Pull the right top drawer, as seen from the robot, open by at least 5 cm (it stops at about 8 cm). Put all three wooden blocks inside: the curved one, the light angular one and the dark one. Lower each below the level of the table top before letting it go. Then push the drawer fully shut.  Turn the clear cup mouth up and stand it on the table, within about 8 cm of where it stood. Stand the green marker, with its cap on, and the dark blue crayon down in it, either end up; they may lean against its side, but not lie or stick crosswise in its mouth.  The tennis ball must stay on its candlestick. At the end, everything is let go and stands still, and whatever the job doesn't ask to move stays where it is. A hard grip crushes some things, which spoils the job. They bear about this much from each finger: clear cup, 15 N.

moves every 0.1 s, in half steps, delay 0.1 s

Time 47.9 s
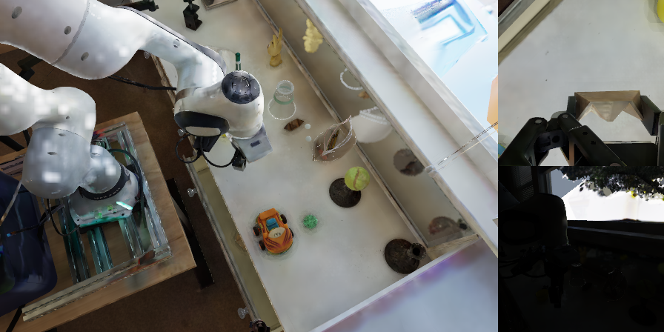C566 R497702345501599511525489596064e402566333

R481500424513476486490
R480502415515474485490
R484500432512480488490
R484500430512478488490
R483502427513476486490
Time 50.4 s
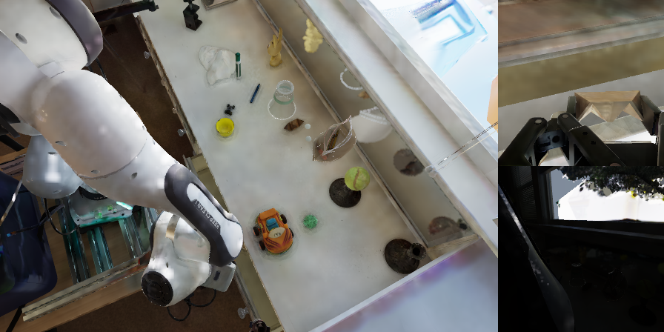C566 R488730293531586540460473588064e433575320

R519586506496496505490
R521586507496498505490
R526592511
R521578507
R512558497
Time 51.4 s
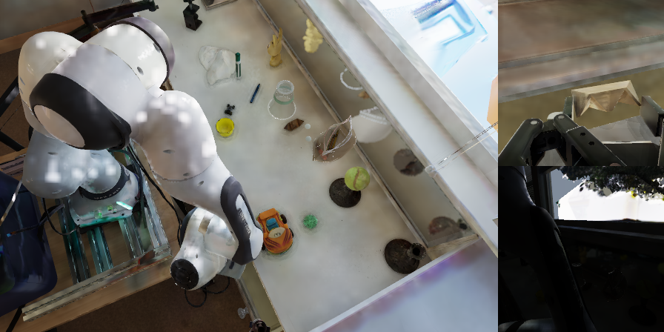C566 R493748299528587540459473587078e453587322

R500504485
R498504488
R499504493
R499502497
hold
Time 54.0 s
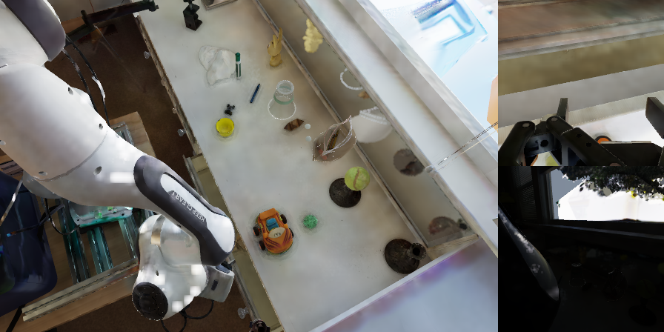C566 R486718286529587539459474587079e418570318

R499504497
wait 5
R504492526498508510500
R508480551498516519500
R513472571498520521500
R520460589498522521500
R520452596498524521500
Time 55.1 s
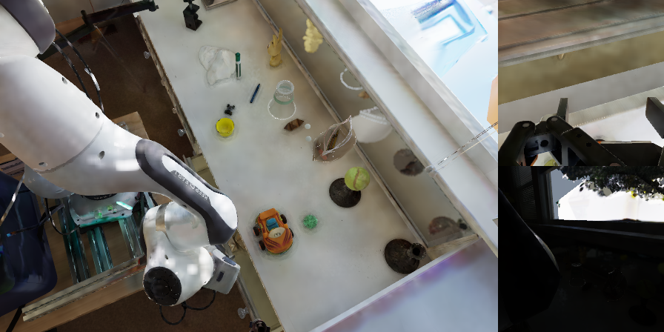C566 R487716294519592535471471591079e413568319

R516452590497524518500
R516452590497526518500
R513454591498528521500
R509458585498526521500
R510462583496528520500
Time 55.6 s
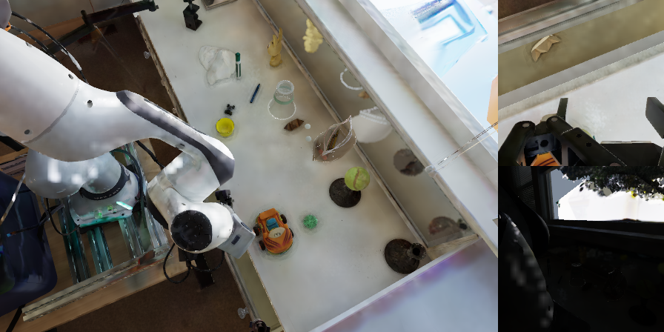C566 R491709309512595530487472595079e404567322

R509466585496530520500
R506470577497528518500
R510476578495530517500
R514480578494532515500
R515486572494530513500
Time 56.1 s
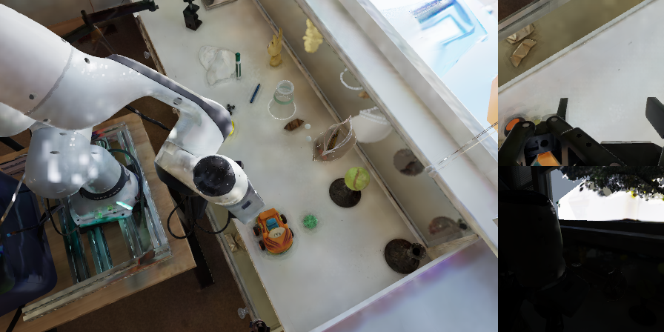C566 R495704324508597524507476597079e400567325

R523488573491532511500
R534490573489534510500
R534492567488532508500
R539496571488534508500
R542500575488536508500
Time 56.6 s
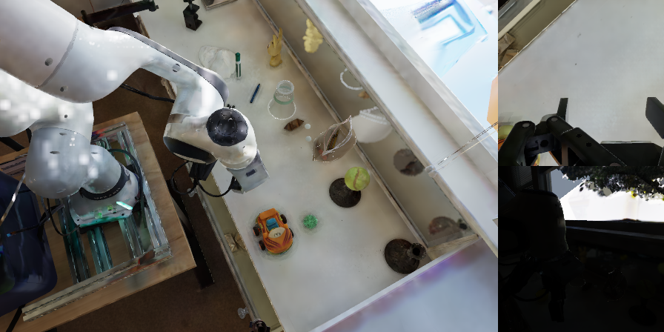C566 R500701338508598516527483595079e401566329

R540504569490532509500
R544506574487532510500
R547508577486534512500
R543510571489532510500
R542510575488534512500
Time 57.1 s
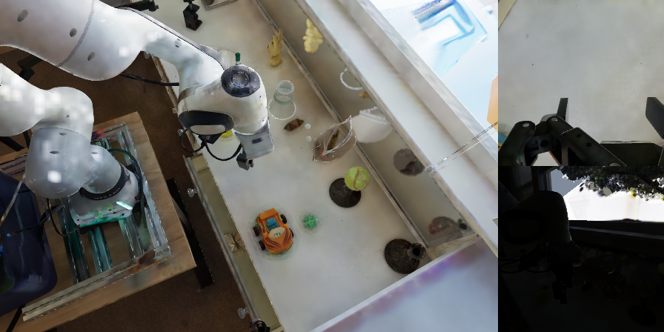C566 R508699352510599506546490588079e406567333

R541510577487536514500
R537510570489532515500
R544514574490534513500
R551518574492534514500
R548522571492532514500
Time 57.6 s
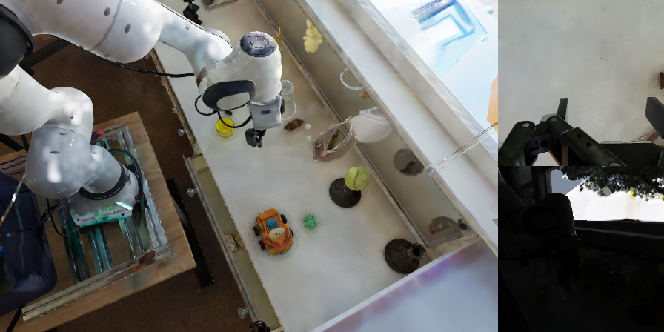C566 R517699366509600497565496576079e417569337

R556528572493532512500
R561534570495534511500
R563538566496532509500
R546534550496524509500
R538534543496520509500
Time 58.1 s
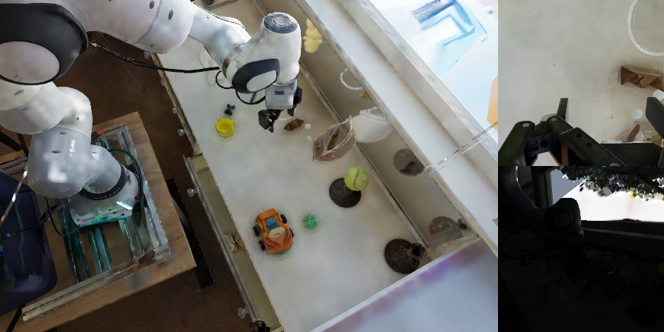C566 R527701377508600495578497563079e429573340

R532532536496518509500
R530528532496518509500
R527526529496516509500
R523526523497514507500
R518524519497510507500
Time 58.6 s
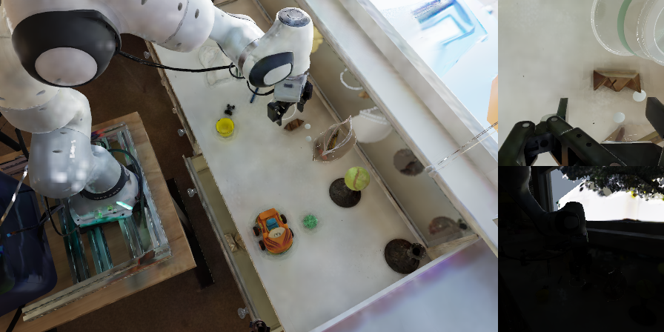C566 R533703382508600494583496556079e436576341

R513524514496510509500
R512522514496508509500
R510522513496508509500
R509522515496508509500
R504522511496506509500
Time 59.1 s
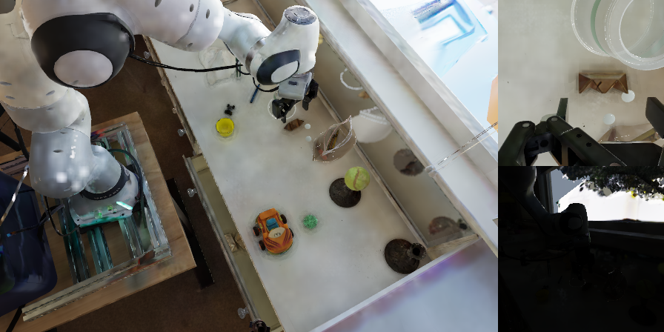C566 R536704384508599494585496552079e439578343

R499520506496504509500
R495520502496504509500
R493518501496504509500
R493516501496502509500
R493516501496502509500
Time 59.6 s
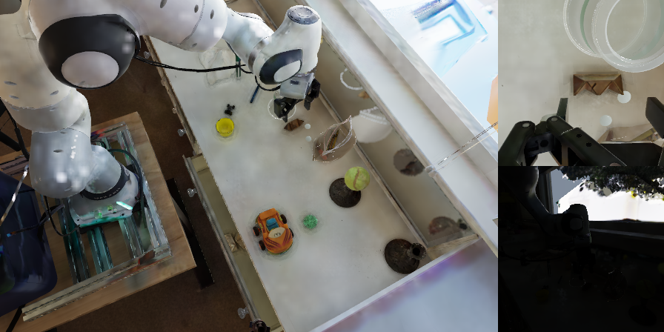C566 R537705384507600494586497551079e441579343

R495514502497502507500
R497512503
R499506502
hold
hold
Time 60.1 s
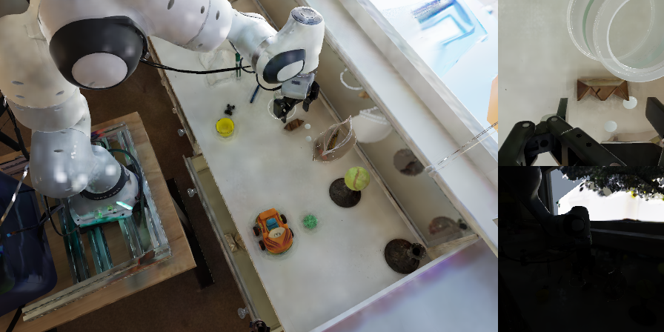C566 R536707385504600492586500550079e443580344

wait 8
R502528496
R505558493
R510586491
R511582494
R512570498
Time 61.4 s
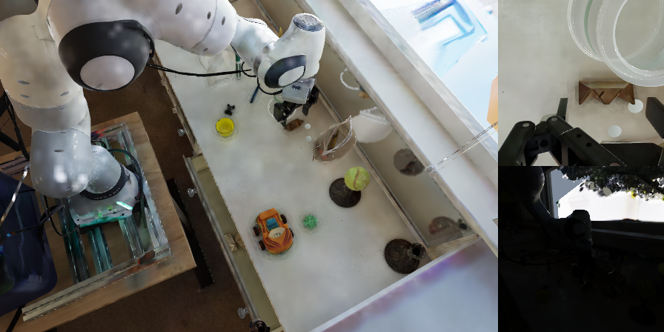C566 R536714383502600492587502550079e445582344

R512550503
R513530506
R513516506
R513510506
R514508504
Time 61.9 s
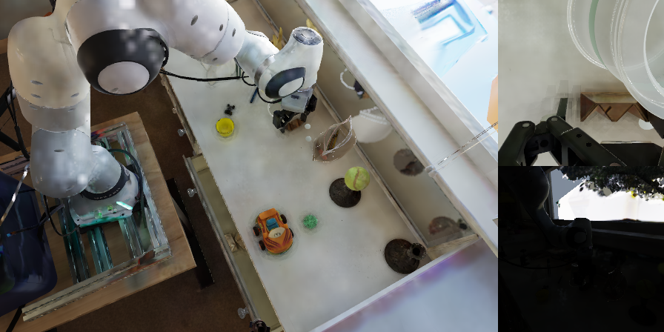C566 R536720383502600492587502550079e449585345

R514508504
R514508504
R510510502502500496460
R507508503501500498460
R504506502501500498460
R502502501500500500460
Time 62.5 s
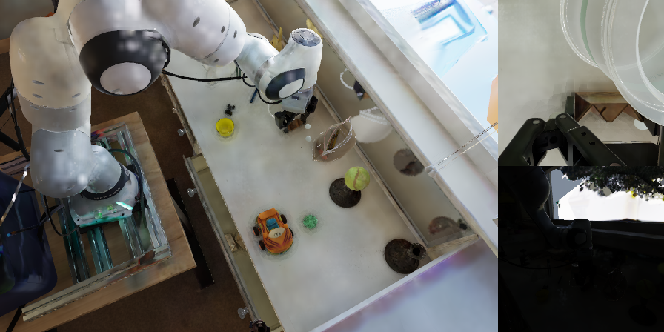C566 R538720383504600493587500550064e449585345

R500502500500500500460
R500502500500500500460
R500502500500500500460
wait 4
R498454504
R496404509
R493406506
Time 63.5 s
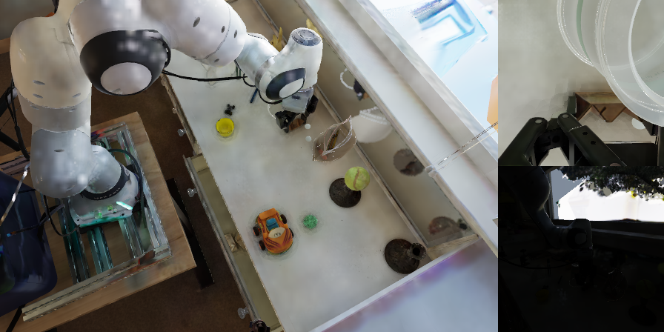C566 R540717384506600493587499550064e448584345

R486420503
R478448501
R474472500499500506490
R474482500501500507490
R475484498501500507490
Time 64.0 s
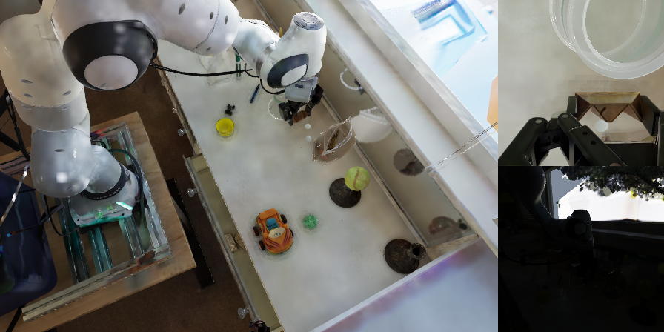C566 R540711385507599492587498550064e445582345

R479484498
R484484497
R489490495
R493496495
R497500497
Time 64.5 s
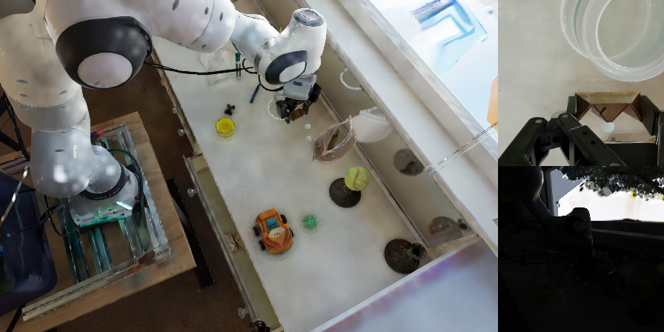C566 R537708385504600492587500550064e443581345

R499502497
R503504499
R503502499
R504502502
R504502502
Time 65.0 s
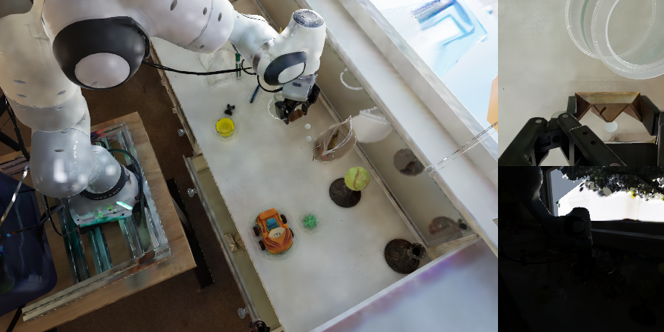C566 R537708384504600492587501550064e442579344

R503502503
R504502502
R504502502
R504502502
R475474478500488500490
R445446455501476503490
R417420434500466504490
R400402420500462504490
R398412414501462503490
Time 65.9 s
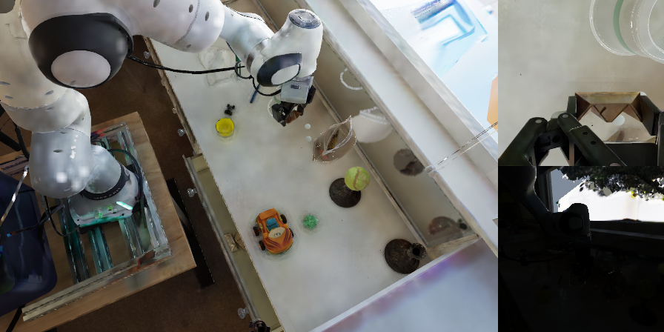C566 R530701378503600494578501562064e434576341

R401428416504464502490
R414450426504470502490
R424472424505468498490
R433486419508466497490
R446492424509470495490
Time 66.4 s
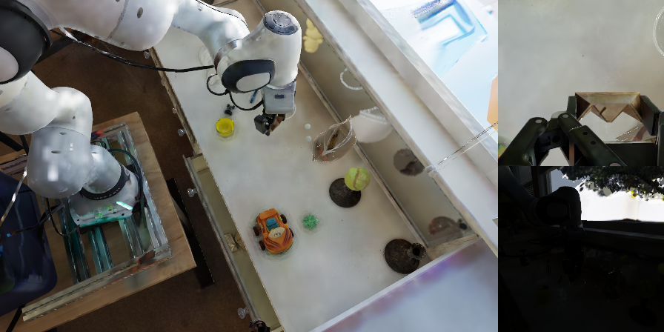C566 R516693364502600498563500578064e415568336

R452498420512468492490
R456500420515466491490
R460500426513468490490
R459500423513468490490
R457500423516466489490
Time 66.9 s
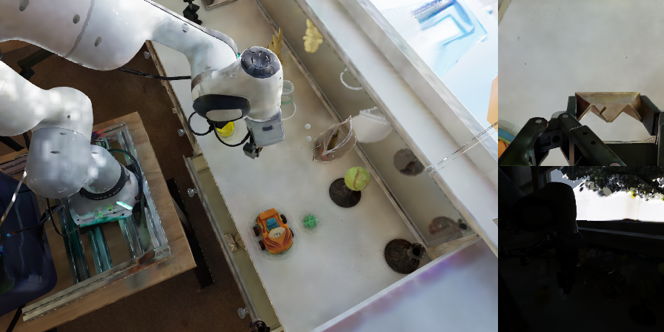C566 R508694349504600507546492589064e405567332

R461498429513468490490
R460498426514468488490
R460498426516466489490
R464498432513468490490
R464500428514468488490
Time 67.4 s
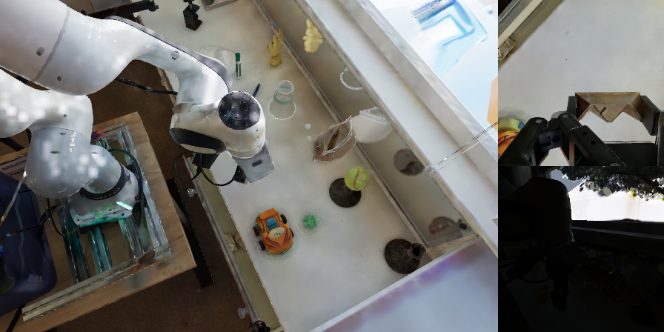C566 R500696335505598517526482595064e398566328

R464502428514466488490
R466502433513470490490
R467508429512470488490
R469514426511470485490
R473516427511472485490
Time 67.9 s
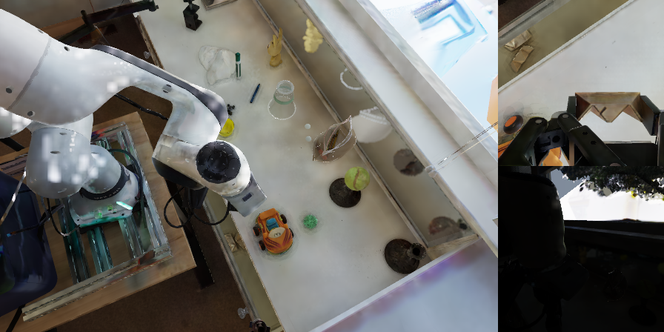C566 R493700321506596526505474596064e395567323

R479524423509474480490
R486530422506474476490
R490538417503476473490
R493546416500476474490
R495550415500476474490
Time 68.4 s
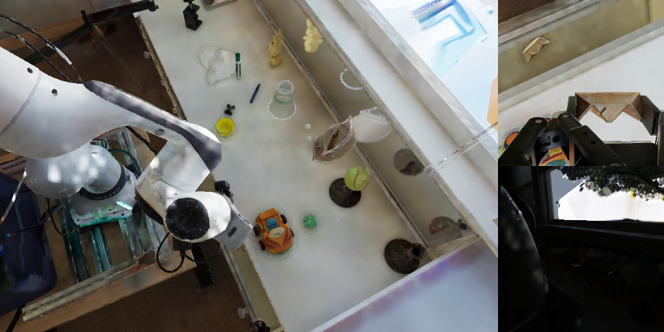C566 R487706306517593534483469593064e397567319

R498552414500476476490
R501558411498476475490
R506562405495476476490
R511558409493478480490
R518570429492480488490
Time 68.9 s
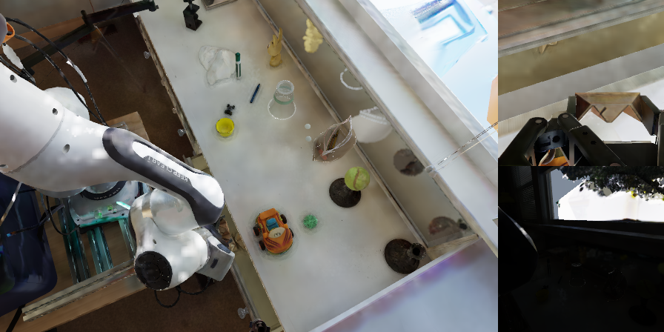C566 R484715295528587540467470589064e409569317

R526582450492482492490
R527582464491486496490
R528590480490488502490
R532594492492490503490
R534596502494492504490
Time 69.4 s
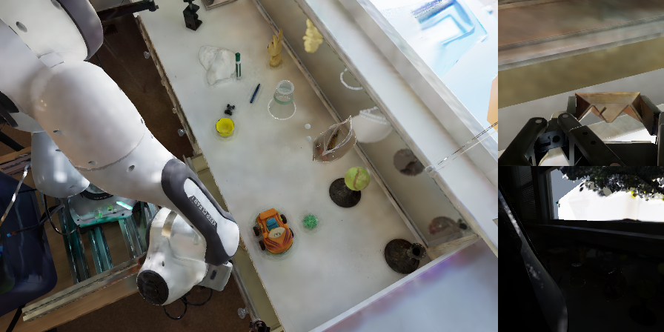C566 R486729294530586540461473588064e433575323

R528574495495494502490
R530574496495496502490
R536576498
R541582505
R535566500
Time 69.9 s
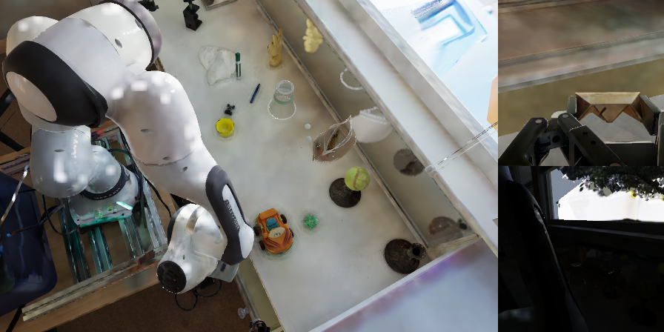C566 R489744299529587539460473588064e450584328

R528546490
R525524482
R524508480499498497515
R524500480500498496515
R521498481500498496515
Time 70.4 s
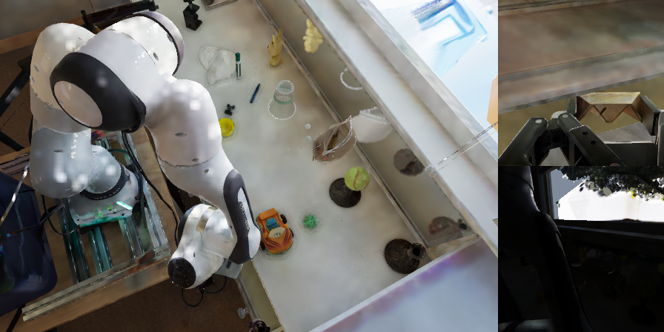C566 R491749299527588539460473588069e456589329

R515498485499498497509
R508502491
R501502498
R499502502
R497502503
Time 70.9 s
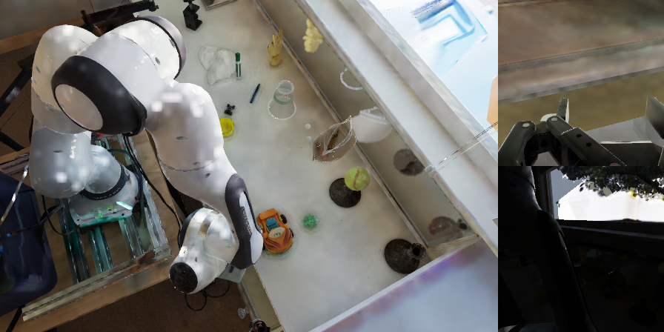C566 R493748297529587539459474588078e457590329

R497500503
R497500503
hold
hold
R490470489
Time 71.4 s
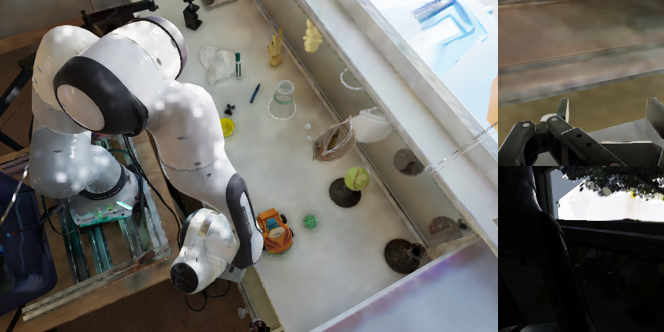C566 R493749297528588539458474587078e456590328

R481442474
R471418455498504499500
R468400447497506497500
R462394447497508497500
R459394449495508496500
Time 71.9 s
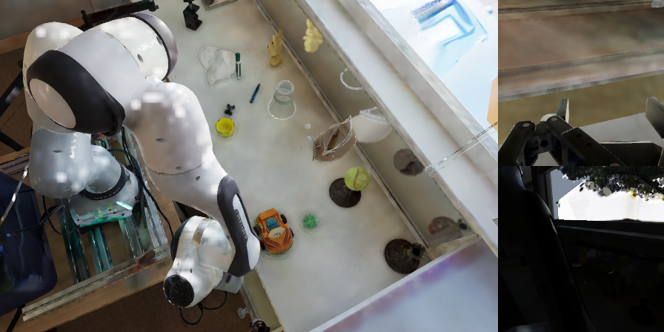C566 R487738286525589538456476587078e449584325

R470422474497508497500
R482448497499508497500
R492472514501506498500
R494486515
R494492513
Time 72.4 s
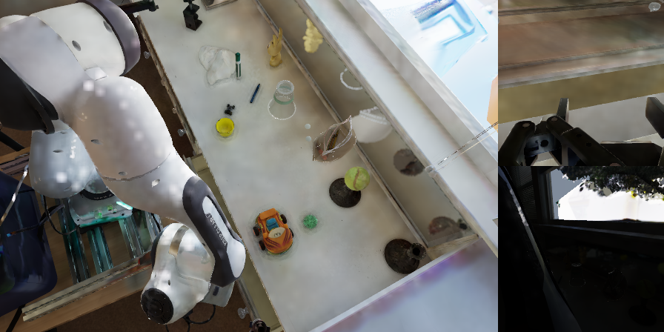C566 R485731283528589537456477587078e439577322

R494492508497506501500
R497490507
R498490504
R499490502
R501494498
